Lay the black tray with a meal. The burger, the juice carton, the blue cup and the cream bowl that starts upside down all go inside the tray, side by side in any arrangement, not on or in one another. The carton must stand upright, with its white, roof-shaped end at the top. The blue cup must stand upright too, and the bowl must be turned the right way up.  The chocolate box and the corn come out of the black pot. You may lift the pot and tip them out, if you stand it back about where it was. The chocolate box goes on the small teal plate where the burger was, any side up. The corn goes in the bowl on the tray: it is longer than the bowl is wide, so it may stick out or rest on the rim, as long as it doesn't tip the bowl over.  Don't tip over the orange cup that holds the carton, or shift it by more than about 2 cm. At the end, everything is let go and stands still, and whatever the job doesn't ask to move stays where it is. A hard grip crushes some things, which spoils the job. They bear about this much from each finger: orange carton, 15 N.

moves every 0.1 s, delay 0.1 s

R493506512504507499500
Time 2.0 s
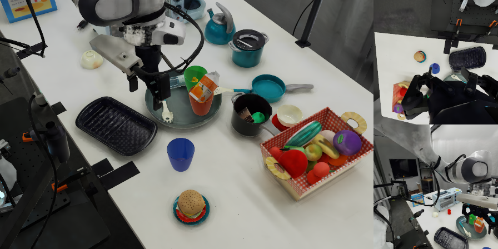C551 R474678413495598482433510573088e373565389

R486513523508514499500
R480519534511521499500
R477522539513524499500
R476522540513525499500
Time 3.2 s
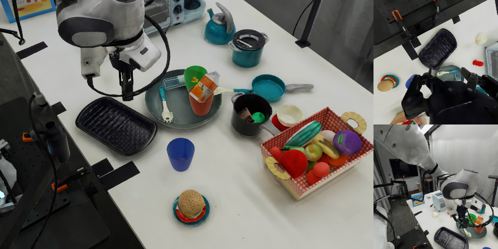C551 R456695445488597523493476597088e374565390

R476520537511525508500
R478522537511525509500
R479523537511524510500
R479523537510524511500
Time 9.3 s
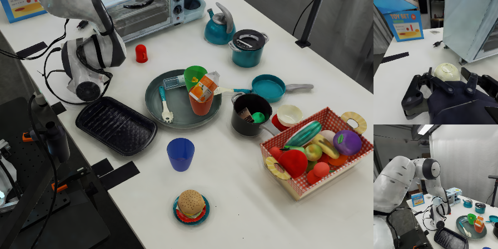C551 R412740529481539590598502519088e409600444

R499504500499500497500
R498504499498499497500
R498503499499499497500
R499502500
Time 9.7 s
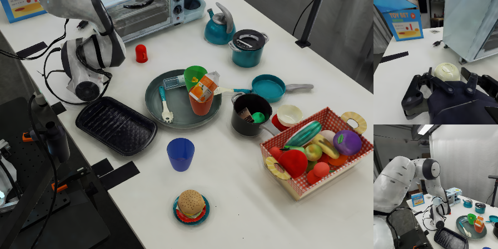C551 R411741529482540590598501519088e409600444

hold
R502501499
R502501499
hold
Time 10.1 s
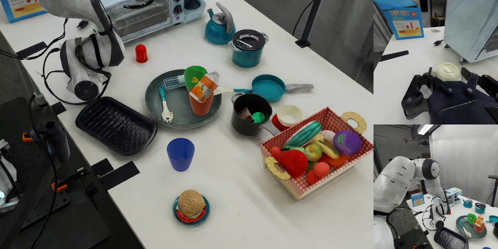C551 R411741529482540590598500520088e408600444

hold
hold
hold
R500499500500500500472
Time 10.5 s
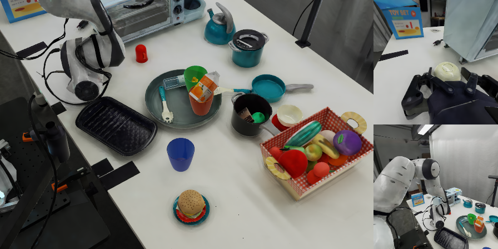C551 R412741529482541590598500520088e408600444

R500499500500500500472
R500499500500500500476
R500499500500500500485
R500499500500500500485
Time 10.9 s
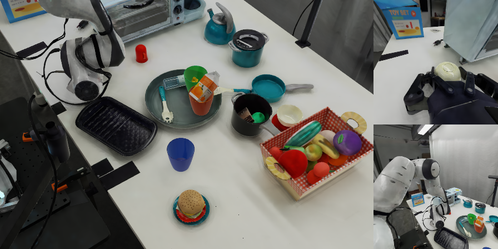C551 R412741529482541590598500520075e408599444

R500499500500500500485
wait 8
R500484500
R500469500
R502463492492500501490
R501461482483500502490
R500463472477500503490
R499464467475499503490
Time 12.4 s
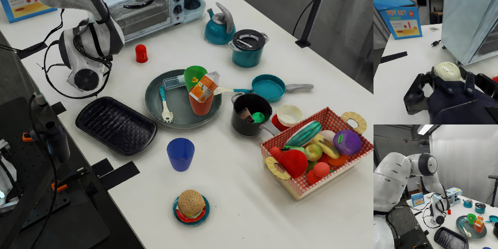C551 R415735528483551584598501519075e403592440

R500468463474500503490
R501474460474500503490
R502479459474501503490
R502483458474501502490
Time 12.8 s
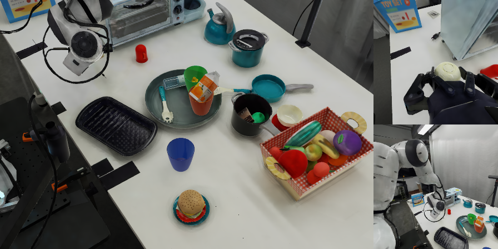C551 R417727518482572567598507518075e395582432

R502486459474502502490
R501487459474502502490
R501488459474502501490
R501488457474503501490
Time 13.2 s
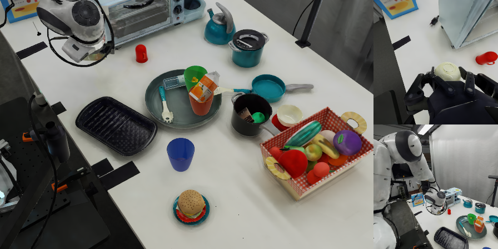C551 R420724508483588545598511516075e390577427

R502489455474503501490
R502490453474504501490
R500491452473504502490
R500492452473504502490
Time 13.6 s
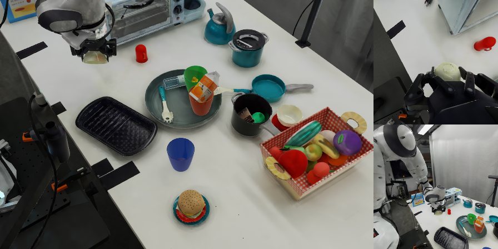C551 R423722498486597522599512511075e386574423

R501493452472504501490
R502494452472503501490
R504494454472503500490
R507494456471503500490
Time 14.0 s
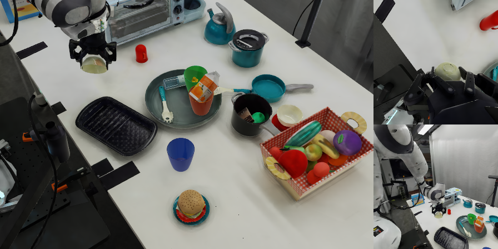C551 R424720486487599496599514505075e385572421

R509495456471503499490
R511497457471503499490
R513501457470502498490
R514503457469502497490
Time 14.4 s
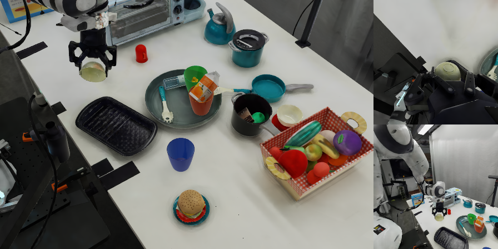C551 R426718475487595472599513499075e385573423

R515505457469502497490
R516506458469501497490
R517507458469501496490
R517507459469501496490e503530546
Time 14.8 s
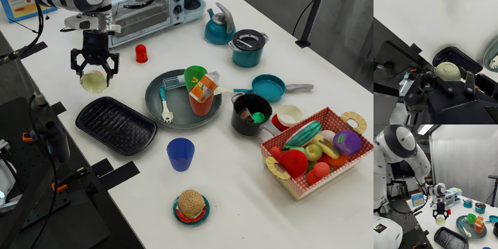C551 R428718465489586450599510495075e386577429

R514506470476501497490e499525538
R514507473478500497490
R513507475479500497490
R513506474479500497490
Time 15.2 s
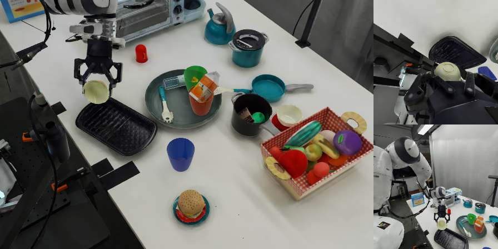C551 R431721457491573432600505492075e386584439

R512504478483500497490e495524530
R511505483487500498490e492522527
R508505488489500499490
R504506491491500500490
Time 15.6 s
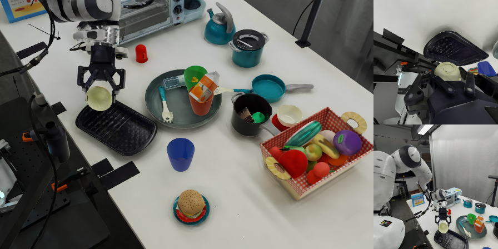C551 R433724453494565424600500492075e385589446

R503507491492500501490
R503507490493501501490e492518519
R503507489493501502490e490519519
R503505490494501502490
